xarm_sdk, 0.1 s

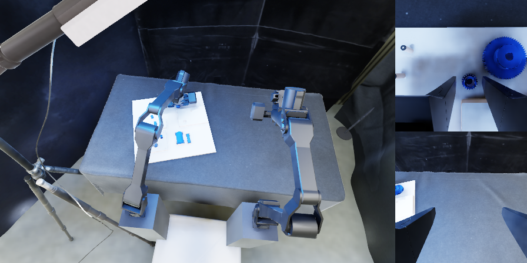R 357 -246 285, 77 2 -64, 1 -100 -2, 86. L 540 159 34, 39 11 -91, 26 -97 0, 33. Camera -168 7 952, 51 3 -86, 8 -100 2
right.set_servo_cartesian([357.3, -246.0, 285.5, -178.3, -50.0, -0.9])
right.set_gripper_position(850)
left.set_servo_cartesian([540.4, 158.6, 34.2, -180.0, -23.9, 15.0])
left.set_gripper_position(329)

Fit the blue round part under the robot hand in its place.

right.set_servo_cartesian([357.3, -246.0, 285.5, -178.4, -50.0, -0.8])
left.set_servo_cartesian([540.3, 158.6, 34.0, -179.9, -23.9, 15.0])
left.set_gripper_position(0)
